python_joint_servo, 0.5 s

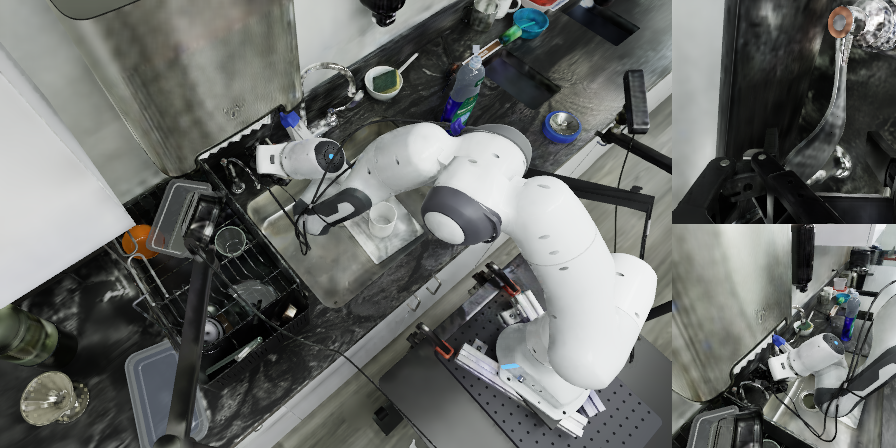R joints 12 49 1 -98 -7 193 -85, 802 209 222, 71 19 -67, -65 -18 -74, 63. Camera 139 476 1204, 35 -29 -89, -64 -77 0
arm.servo_j([0.218, 0.849, 0.022, -1.713, -0.116, 3.375, -1.491])
arm.gripper.move(0.063)

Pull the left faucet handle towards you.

arm.servo_j([0.223, 0.851, 0.022, -1.712, -0.113, 3.374, -1.492])
arm.gripper.move(0.062)
